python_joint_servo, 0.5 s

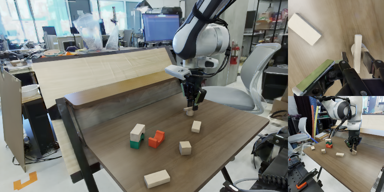R joints -3 48 -9 -92 9 139 89, 668 -127 47, -3 0 -100, 97 -26 -3, 34. Camera 227 426 369, 77 -53 -37, -58 -81 -4
arm.servo_j([-0.046, 0.845, -0.163, -1.601, 0.158, 2.423, 1.554])
arm.gripper.move(0.034)

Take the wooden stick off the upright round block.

arm.servo_j([-0.054, 0.845, -0.150, -1.612, 0.158, 2.465, 1.540])
arm.gripper.move(0.000)
